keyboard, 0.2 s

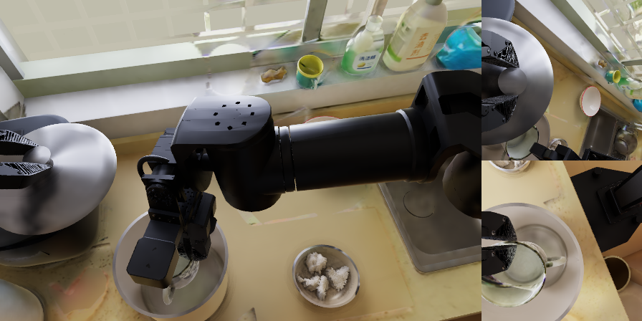R -85 614 190, -3 99 -14, -98 0 20, 4. L -303 446 283, 59 70 41, 58 -1 -82, 36. Camera 821, 0 85 53, 100 0 0

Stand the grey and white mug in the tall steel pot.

R> f12 s1 x4 L> x13
